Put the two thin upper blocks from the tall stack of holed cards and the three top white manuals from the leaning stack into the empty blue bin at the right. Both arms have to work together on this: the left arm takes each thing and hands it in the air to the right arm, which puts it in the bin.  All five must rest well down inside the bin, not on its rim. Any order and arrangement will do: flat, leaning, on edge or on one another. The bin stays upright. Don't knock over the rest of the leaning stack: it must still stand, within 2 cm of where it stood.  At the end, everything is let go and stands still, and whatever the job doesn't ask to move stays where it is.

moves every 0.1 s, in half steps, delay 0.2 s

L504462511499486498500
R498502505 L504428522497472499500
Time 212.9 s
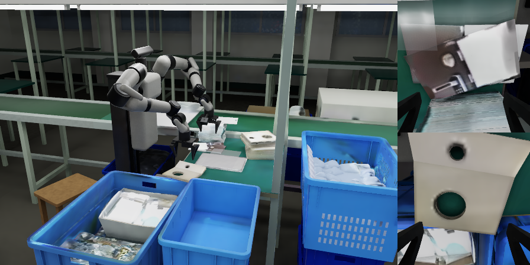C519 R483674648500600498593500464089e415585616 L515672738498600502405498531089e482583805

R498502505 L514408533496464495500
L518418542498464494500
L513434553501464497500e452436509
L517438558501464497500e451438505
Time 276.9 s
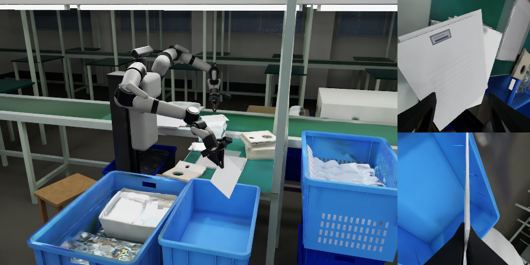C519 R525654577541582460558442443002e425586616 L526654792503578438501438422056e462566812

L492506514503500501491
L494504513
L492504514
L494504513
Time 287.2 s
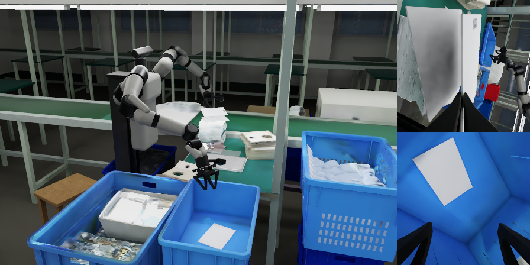C519 R513680580528589463551454428070e426597616 L521652794521542412510409459002e461567813

R497488499
R497488499
R497488499
R498486501
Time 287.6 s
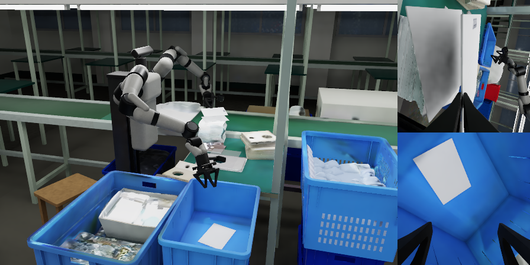C519 R513677580528589463551454428070e425595616 L521652794521542412510409459002e461567813

R497486499
R497486499
R497488499
R498488501
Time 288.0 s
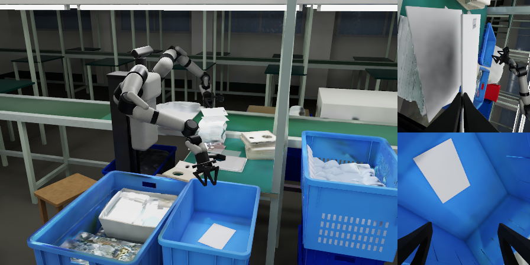C519 R512675580528589463551454428070e425594615 L521652794521542412510409459002e461567813

R497488499
R497488499
R497492499
R497496499
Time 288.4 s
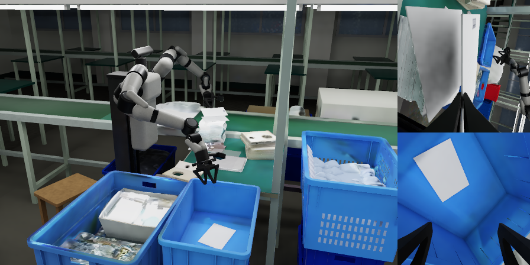C519 R512673581528589463551454428070e424593615 L521652794521542412510409459002e461567813

hold
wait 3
R500494506503498501500 L500494489499502496499
R503490514506496500500 L502490478499504492499
R506486517508496497500 L502486471500504489499
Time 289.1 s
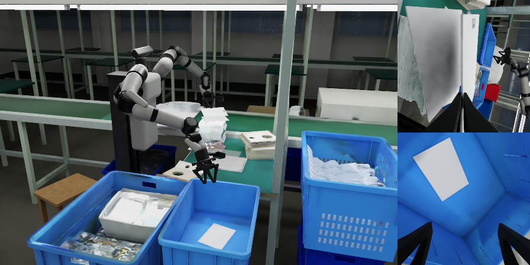C519 R512673581527589463552454428070e424592615 L521651794521542412510409459002e460567813

R506484517508494497500 L504486471500502489499
R506484517508494497500 L501490474499502492499
R508482516507494495500 L503490473498504490499
R509486518509494497500 L502488471498504490499
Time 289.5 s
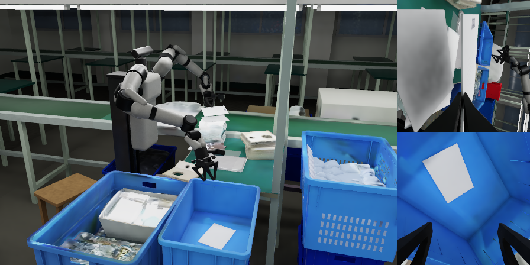C519 R512670584528591469554458427070e422590615 L522648788521540411502408460002e458565813

R506486517509492497500 L502488471501502491499
R506488511505494496500 L503494484502502493499
R508486510505496496494 L502496482499502492499
R508484516508494497494 L502496476499504492499
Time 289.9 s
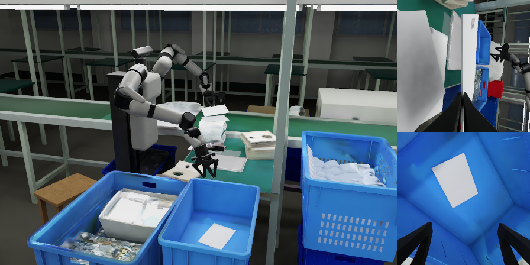C519 R512669588530592475556461427070e421588615 L523646783521538410495408460002e456564813

R512480521509492497500 L501494468498504490499
R511476517509494495500 L503492469500504487499
R511478517509494495500 L502494471500504489499
R509480518509492495500 L502494471500504489499
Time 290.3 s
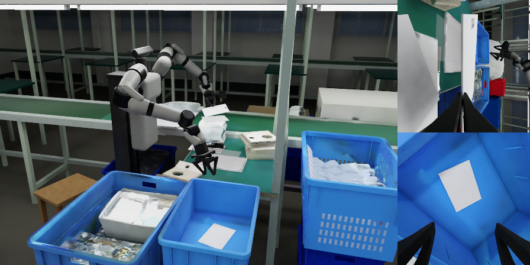C519 R513667591531593481558465426064e419587615 L523645779521536409489408461002e455563813

R511480517507492495500 L502494471500502487499
R509478520509494497500 L502498470498504488499
R510476522509492497500 L504498471498504488499
R512474521509492495500 L503500469500504487499
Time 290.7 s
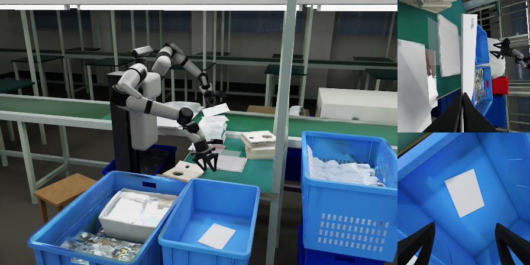C519 R513665596533594489561470427064e417584615 L524643773521533408479410463002e453563813

R510476522511492494500 L501502468500504489499
R510478522511492496500 L501502468500506487499
R509478520509492497500 L503500467500506487499
R509482514505494496500 L499504475499504492499
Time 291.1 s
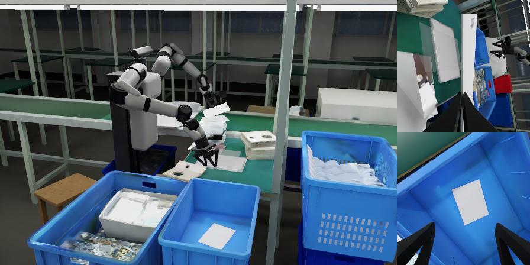C519 R514661600535594498564474428064e416583615 L525642768522530407470412464002e453563813

R510482516507494495495 L499504475499504492499
R509480520509494495495 L500504472500506489499
R510476522511492494500 L501504463500508487499
R510476522511492496500 L502504465500506487499
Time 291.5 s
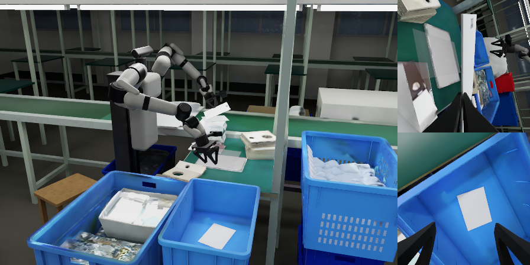C519 R514659603536593503566477429061e415582615 L525642764522528407465413466002e453563813

R509478520509492497500 L500504466500506489499
R510476522509492495500 L500504466500506487499
R507482514507494495500 L500502477501504491499
R507482514507494495500 L497504475502504493499
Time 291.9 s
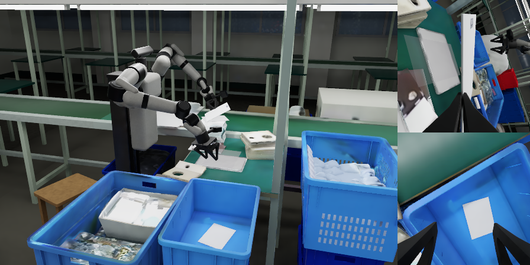C519 R515656609537592513570482431059e414581615 L526642757521525405454417468002e454564813

R509480518509494495500 L500504472500504489499
R509478520509492497500 L501502463500506487499
R510476522509492497500 L500504464500506487499
R510476522511492494500 L500504466500506487499
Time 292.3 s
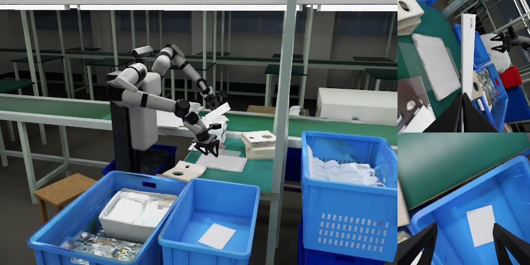C519 R516654612538591520572485432059e414580616 L526642752520524405448420469002e456565813

R510476522511492494500 L498506467500506489499
R507484512505494496500 L497506475500504494499
R507484514505494496494 L497506475500504494499
R508480521509494497494 L500504472500506489499
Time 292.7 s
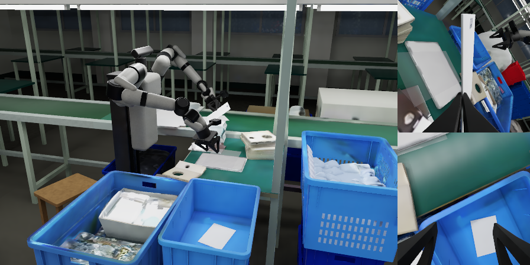C519 R517651616538588527575488434059e413579616 L527641747518521404441424472002e457566813

R509476524511492496500 L500504464498506488499
R508476523509492495500 L499504462498506488499
R508478521509492495500 L496508465500506489499
R508478523511492494500 L498506465500506489499
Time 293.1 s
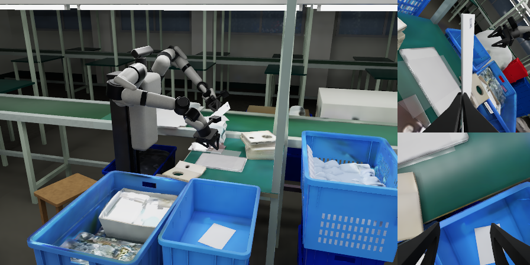C519 R517648621538586535577492437054e413579616 L528640742517519403434430474002e460567813

R509482514507494495500 L497506475500504494499
R506484511506496498500 L497508475500504494499
R506482517508494497500 L499506473498504490499
R510478522511492494500 L498506465498506488499
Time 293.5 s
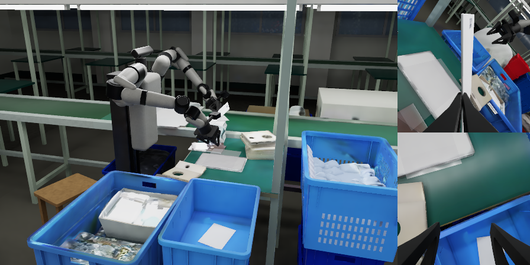C519 R518645624537583540579494440054e413579616 L528640737516518403429434476002e462569813

R510478522511492494500 L497506463498506488499
R509480520511492496500 L498504465500506487499
R508480521511494496500 L500504464500506487499
R509484512507496495500 L499504475500504494499
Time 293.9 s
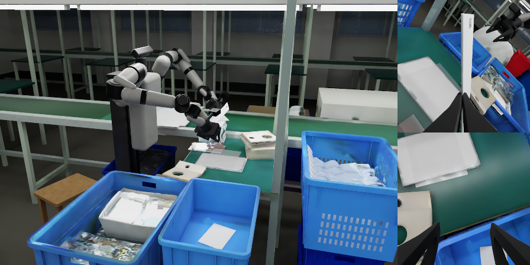C519 R518642629536579549583497444054e413579616 L528641731514515402422441480002e465571812

R507486512505496496495 L497506475498504494499
R508482516508494497495 L500504472498504490499
R510478522511492496500 L500504466500504487499
R511478524511492494500 L502502465500504487499
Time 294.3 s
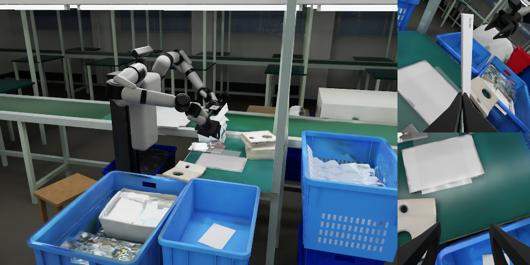C519 R518639632535577554584499446049e413579616 L528641727511514402418445483002e468573811

R509482520511492494500 L502502465500506487499
R508482521511492496500 L501502463498506488499
R509488512508496497500 L500502477499504492499
R509488512507496495500 L501506480499502492499
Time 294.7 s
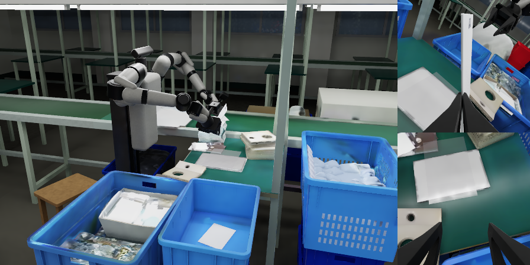C519 R519635638533571562587502451049e414579615 L528641720509512401413452487002e471576810

R508486516509496495500 L506504476500502489499
R509482520511494496500 L505504468500504487499
R508482521511492496500 L503502467499506485499
R510480522511492496500 L503504469499504485499
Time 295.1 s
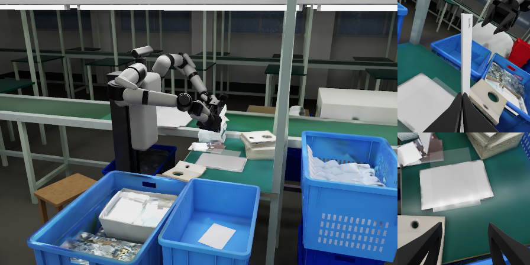C519 R520633641532567567589503454049e415580615 L529641715507511401410458489002e474578809

R509482520511494496500 L503504469498504488499
R509488512507496495500 L501504478498502494499
R507492512507496495495 L502502478499502492499
R508494516509494497495 L504502475500504487499
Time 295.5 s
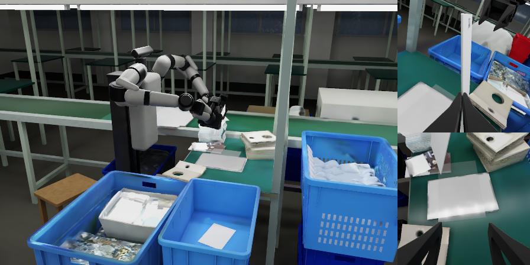C519 R520630645530562572591505458049e416581615 L529641710505509401407465492002e478581808

R510490522511492496500 L505502466499506485499
R509492520511494496500 L503504467498504488499
R509492518509494497500 L502502470498504490499
R508492516509494497500 L501502474498504490499
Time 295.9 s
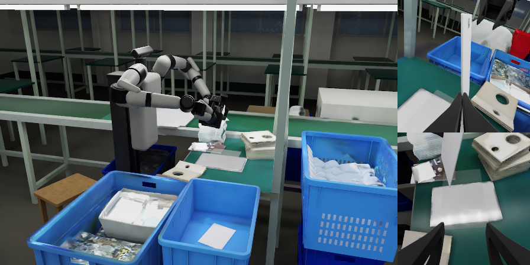C519 R521629650527557578593507463044e418583615 L530641705502509400404473495001e481584806

R510492516507496495500 L504502477498502490499
R509496514507496495500 L503502480499502492499
R509502512507496495500 L501504480500502494499
R509502512507498495500 L504502482499502492499
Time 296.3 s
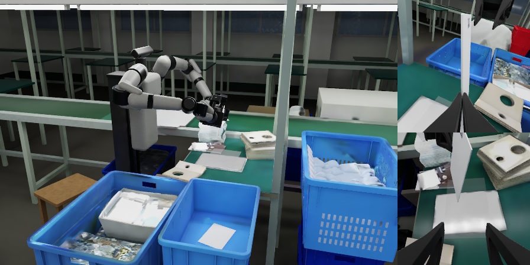C519 R522629653525553581594507466044e419585615 L530641701500508400402479498001e483586804

R508504510506498498500 L502502482497502492499
R507502508505498496500 L503502484498502494499
R509502507505498496500 L501502485499500496499
R507502506 L503502486500500496499
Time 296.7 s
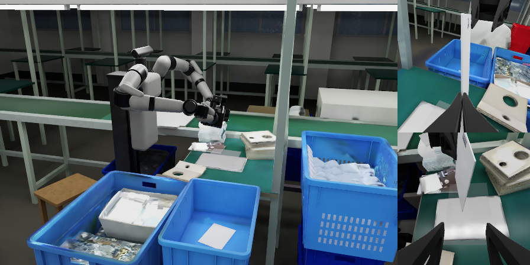C519 R522630656523549584595508469044e421587615 L530641698498507400401483500001e485588803

R507500506504498499500 L501502487500502494499
R507500506505498496500 L502502489500502494500
R507500508505498496500 L502500489
R508502505503498497500 L501502487499500496499
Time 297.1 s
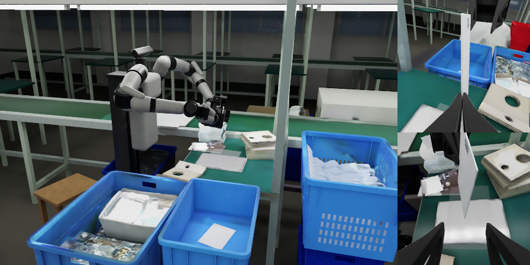C519 R522630658522547585595508471044e422588615 L531641696497508400401487502001e486589801

R508500505503498497500 L501500487498500494499
R508500505505498496500 L501502487498500494500
R508502504 L502502489499502496500
R508502505504498499500 L502502489499502496500
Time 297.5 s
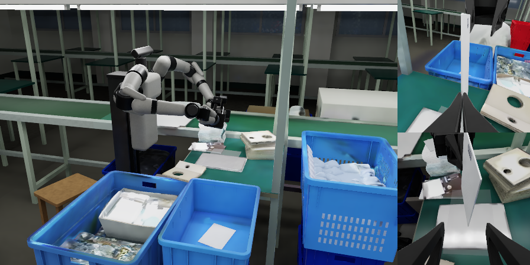C519 R523631659521545587596508472044e423590615 L531640694497507400401489502001e487590801

R508500505 L502502489499502496500
R507500502 L499502492
R505500496 L499502496
R504500494
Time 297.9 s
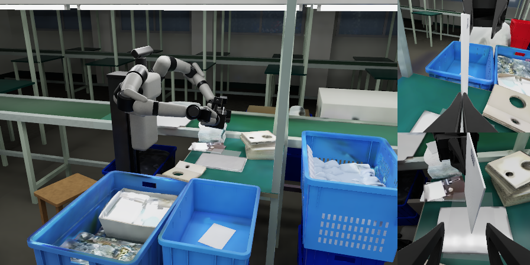C519 R523631661520543588596509474044e424591615 L531640692496507400400491503001e488591800

R504500494
R503498497
hold
hold
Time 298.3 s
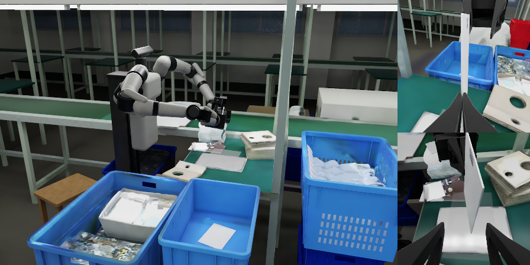C519 R524631661520543588596509474044e424591615 L531641692496507400400492504001e488591799

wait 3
L499500498500508500500
L498498494500516500500
R500500500502500499508 L497496492498522501500
R500500500502500499508 L497496492498522501500
R502504506500500500505 L497496492499512503500
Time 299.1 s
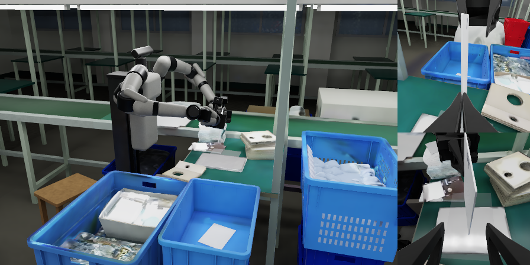C519 R524631660520543588596508474046e424591615 L531640691487506401401493513001e489592798

R502504512 L498496490
R502506516 L498494490
R503508514 L498492490
R501510515 L499492492
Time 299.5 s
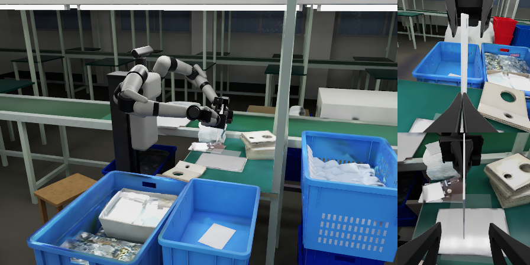C519 R524631661521542588596507474051e424592615 L530641690481506402402493518001e491593797

R499512515 L499490492
R497512514 L497490492
R497510514 L497490492
R497510514 L498490490
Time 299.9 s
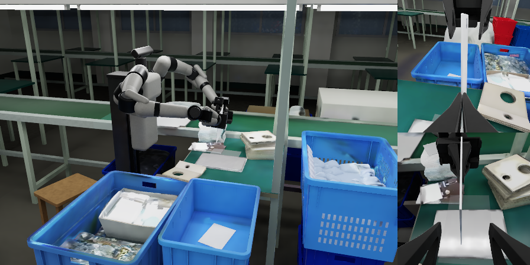C519 R525632663521542588596507473051e425592615 L530641690482507402402492518001e491594797

R497512516 L498490490
R497512516 L497488491
R497512516 L498488490
R497512516 L498488490
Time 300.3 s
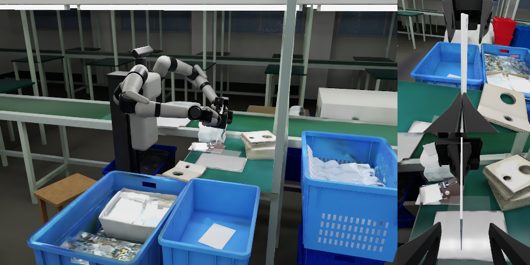C519 R526632664521542588596507473051e425593615 L530640689482506402402492518001e491594796

R497512516 L498490490
R497512516 L497490491
R497512514 L497490492
R497508510501500502460 L498490494
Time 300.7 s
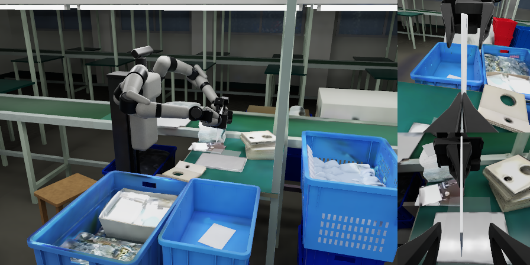C519 R526633666521542588596507473051e426594615 L530640688482506402402492518001e491594796

R496508506500500500460 L499492496
R496506506501500502462 L499492496
R496506506501498502483 L501494497
R496504506 L499496498
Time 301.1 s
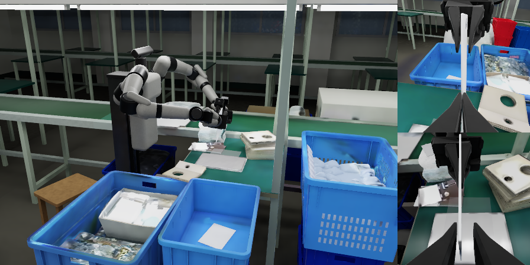C519 R526634667522542588596507473010e426594615 L530639687482506402402492518001e492593796

R497504503 L499496498
R497504503 L499496498
R497504503 L499496498
R497502503 L499496498
R497502503 L499496498
L499496498
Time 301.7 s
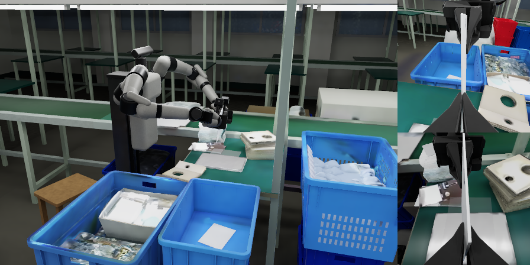C519 R526634667521542588596507473002e426594615 L530639687482507402402491517001e492593796

L499496498
L497496499
hold
L499496498
L499498498500500500520
L499498498500500500520
L499500498500500500516
R503498497 L505510507
R503496497 L505512507
R503496497 L502510506
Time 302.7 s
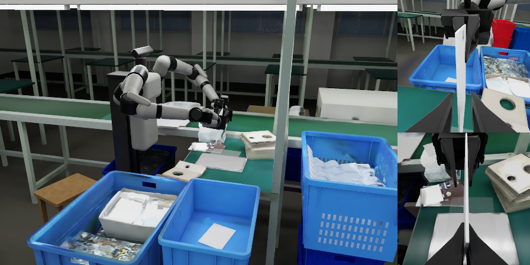C519 R525635668521542588596508474002e426594615 L529637686481505402402492519020e492593796

R503498497 L504508505
R499500485497502499499 L504504516501498502513
R497502475496504500499 L505502524503498503513
R497502469494504500499 L504502533503498503508
R497502463493504498499 L501500532503498503500
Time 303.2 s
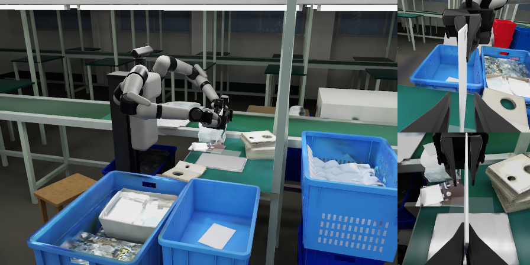C519 R525635667521543588596508473002e426594615 L531637688482506402402492517031e491592797

R497500463493504498499 L498500530502498506500
R498502460494504500499 L498500530
R498502465 L497500527503498503500
R498502467493504498499 L497500527505496507500
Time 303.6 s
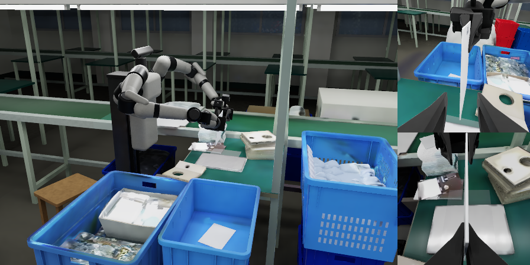C519 R524637661523546586595507471002e424593615 L532637694484507402402489515032e488590800

R498504467489508498499 L495502527506496511500
R498506465485508499499 L497500531508494510500
R500504464485508499499 L495500532508494510500
R499502468487508500499 L497498531508494510500
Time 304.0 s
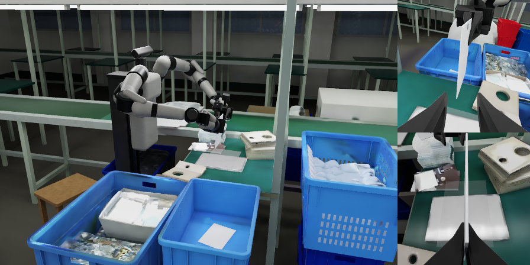C519 R524638654526551582594505467002e422591614 L531638700487510401402483511032e486587802

R497506474489508500499 L499500526507496508500
R497508474487508500499 L494498525507496508500
R496508472487506500499 L494500525508496510500
R497506469485508501499 L496500529508494510500
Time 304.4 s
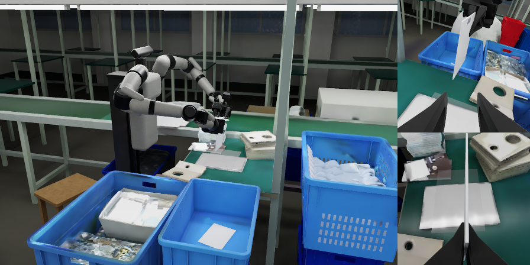C519 R524639649530558576593501463002e420588614 L532638705490514401403477506032e482583805

R496506467485508501499 L497498531508494510500
R496506467485508501499 L494500530508494510500
R497506474490508502499 L496500525505496509500
R497506474490508502499 L496500525505496509500
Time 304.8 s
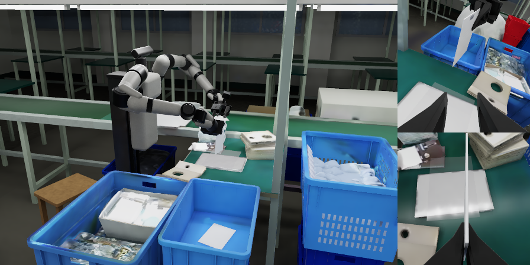C519 R524640644533564570591498459002e419586614 L531638710493519402404471501032e479579807

R496508472487508500499 L493500526506496511500
R496508467485508501499 L494498530508494510500
R496506467485508501499 L496498529508494510500
R496506467487508500499 L496498529508494510500
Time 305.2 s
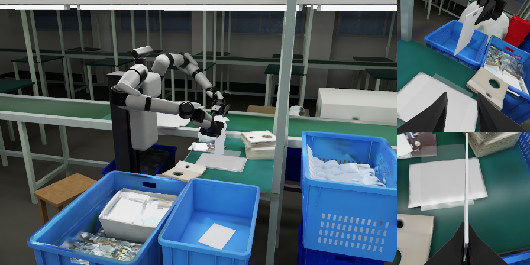C519 R523641638536570562589495454002e417584615 L531639716496523403407464495032e475576808

R497504474489506500499 L494498525505496509500
R497508474487506500499 L494498524505496509500
R496506472487508500499 L494500525506496511500
R497506469487508500499 L494500530508494510500
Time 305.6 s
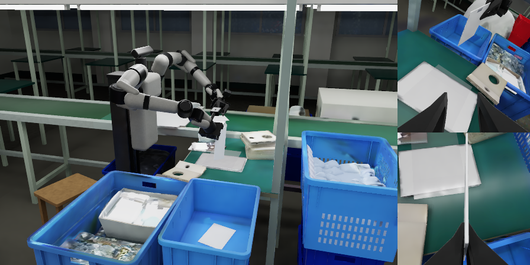C519 R523643632539574555587491451002e416583615 L531639722498528404410459490032e471573810

R496506467485508501499 L496498529508494510500
R496508467485510501499 L496498529508494510500
R496506472489508500499 L496498523505496509500
R496504472489506500499 L496498523505496509505
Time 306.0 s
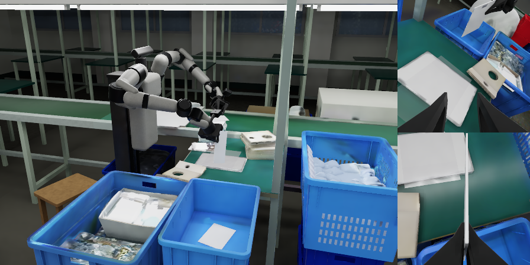C519 R523644626541579546584487447002e415582615 L531639727501533406413453483032e468570811

R495506470487508500499 L494500525506494511505
R496508465485510501498 L496498529506494511500
R495506468485508501499 L496498529508494510500
R497504469487508500499 L496498529508494510500
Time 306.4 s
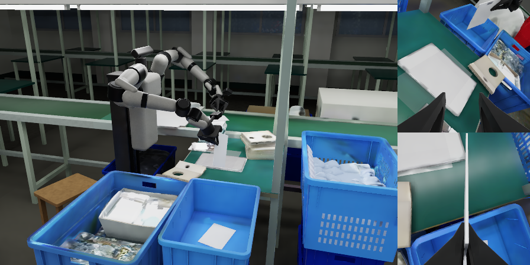C519 R522645622543582539582483445002e414581615 L531639732502536407417449478036e465569811

R497504474489506500499 L499498526505494509500
R496506472487506500499 L499498526505494509500
R495506468487508500499 L497500527507494508500
R496506467487510500498 L499498532508494510500
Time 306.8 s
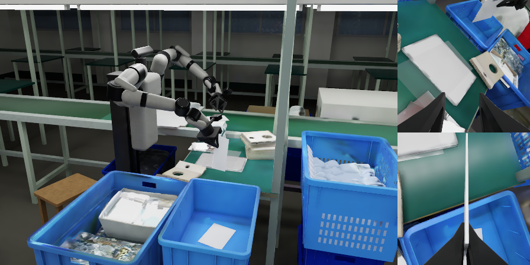C519 R522647616544585529579478443002e414580615 L530640737502541409422444472036e462567812

R496506467485508501499 L500498534508494510500
R495506468485508501499 L502498533508494510500
R497504475489506500499 L503496526507494506500
R497504475489506500499 L501496527505494507500
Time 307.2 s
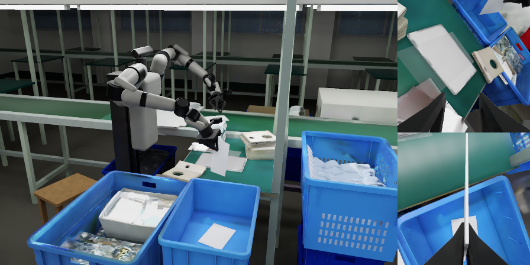C519 R521648609545587519576473441002e414580615 L529641744503547412428440466036e460565812

R495504470487508500499 L500498528505494509500
R496506467487510500499 L502498533508492510500
R496506467487508500499 L501496532507492508500
R496506467485508501499 L501496532507492508500
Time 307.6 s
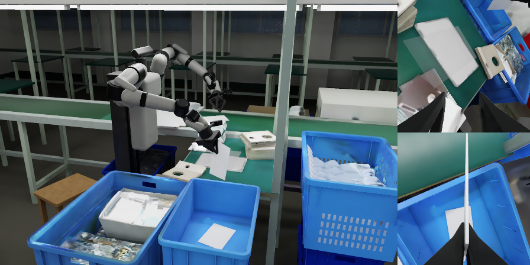C519 R521649605546588511574469440002e413580615 L529641748503550413433437461036e459564812

R496506472487508500499 L501496527507494508500
R499504473489506500499 L503496526507494508500
R498504471487506500499 L502496529507494508500
R496508467487508500499 L502498533507494508500
